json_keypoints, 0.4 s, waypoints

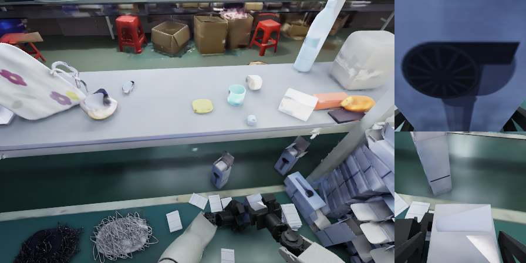R 460 -207 182, 82 23 -53, 27 -96 0, 78. L 468 -194 46, 25 -92 -31, -96 -26 0, 83. Base. Camera 159 59 990, 66 -2 -75, 0 -100 2
{"right": {"points": [361.7, -234.5, 245.7, 446.5, -159.7, 182.1, 473.1, -254.4, 182.3]}, "left": {"points": [437.7, -83.3, 82.4, 418.1, -207.0, 45.8, 517.1, -180.0, 45.3]}, "base": [0.0, 0.0, 0.000]}

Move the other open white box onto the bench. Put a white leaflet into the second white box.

{"right": {"points": [335.3, -232.6, 273.1, 411.8, -157.2, 199.8, 439.6, -253.7, 198.3]}, "left": {"points": [433.3, -61.4, 104.7, 410.0, -186.1, 69.0, 515.4, -158.4, 69.9]}, "base": [-0.1, 0.0, 0.000]}
